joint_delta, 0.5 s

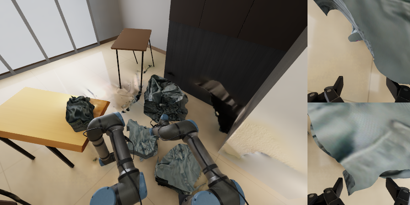R joints -69 -182 -51 -36 104 -114, 734 -26 134, -8 25 -96, 72 69 12, 88. L joints -63 -175 -103 23 83 57, 552 321 146, 29 -1 -96, -50 -85 -14, 88. Camera -93 23 1515, 70 0 -72, 3 -100 3

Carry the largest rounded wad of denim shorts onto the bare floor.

R501507484508500500500 L500500501500502494500
